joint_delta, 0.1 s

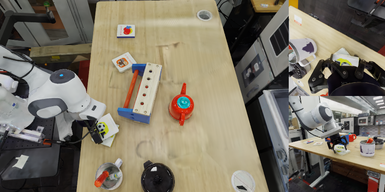R joints -9 -7 -11 -157 -39 159 -9, 407 -153 18, 12 -27 -95, -39 87 -30, 86. Camera 588 -392 848, 3 45 -89, 100 -6 1

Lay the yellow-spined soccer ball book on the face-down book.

R500500500500500500500503
